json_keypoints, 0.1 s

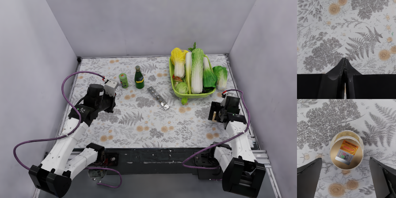R 213 -355 69, 59 -13 -79, -22 -97 -1, 75. L 238 212 194, 69 -31 -66, -42 -91 0, 0. Camera -197 11 943, 52 3 -85, 0 -100 -3
{"right": {"points": [142.0, -339.1, 163.8, 223.8, -308.1, 68.9, 202.7, -401.0, 68.2]}, "left": {"points": [155.5, 249.3, 272.8, 233.7, 202.7, 194.0, 242.0, 220.9, 194.1]}}

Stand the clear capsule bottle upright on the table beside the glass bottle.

{"right": {"points": [152.4, -341.9, 155.2, 236.8, -312.1, 62.0, 215.5, -405.8, 62.2]}, "left": {"points": [155.6, 249.3, 272.9, 233.7, 202.7, 193.9, 242.0, 220.8, 194.0]}}
